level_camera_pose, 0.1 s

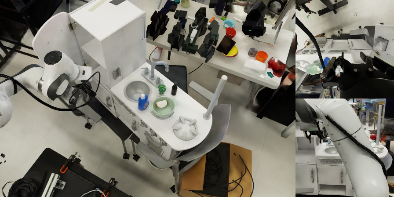R -294 1008 656, 17 97 18, -72 0 70, 68. Camera 1434, 0 85 52, 100 0 0
R427752414517597518428500570068

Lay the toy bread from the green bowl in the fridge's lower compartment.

R436753412517596520425500566075
